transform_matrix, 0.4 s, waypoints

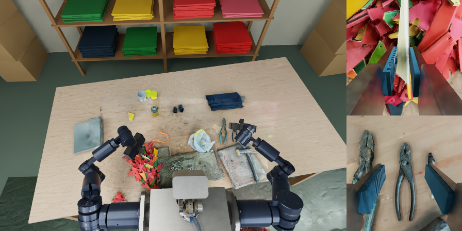R 601 -408 103, 53 -9 -84, -18 -98 -1, 43. L 414 281 73, -10 -20 -97, -89 45 0, 13. Camera -98 41 1363, 54 1 -84, -2 -100 -2
right matrix: 0.831 -0.178 0.527 0.601 -0.153 -0.984 -0.091 -0.408 0.535 -0.006 -0.845 0.103; gripper: 0.043
left matrix: -0.440 -0.892 -0.099 0.414 -0.870 0.451 -0.200 0.281 0.224 -0.002 -0.975 0.073; gripper: 0.013

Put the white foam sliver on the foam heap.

right matrix: 0.834 -0.182 0.520 0.601 -0.154 -0.983 -0.096 -0.408 0.529 0.000 -0.848 0.103; gripper: 0.042
left matrix: -0.439 -0.893 -0.098 0.414 -0.870 0.450 -0.201 0.281 0.223 -0.002 -0.975 0.073; gripper: 0.031
